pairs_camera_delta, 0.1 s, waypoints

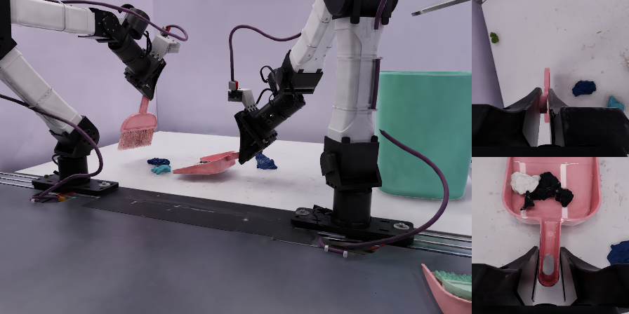R 21 -3 979, -71 56 43, 38 -21 90, 25. L -236 -175 1109, 32 38 87, 71 50 -49, 8. Camera 280, 0 -97 -23

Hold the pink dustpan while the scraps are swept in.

R: position x=-10 y=-5 z=+0 rotation rx=+0.4 ry=-2.9 rz=+0.9 grip=-25 | L: position x=+0 y=+2 z=+0 rotation rx=-0.3 ry=+0.6 rz=+0.1 grip=-8
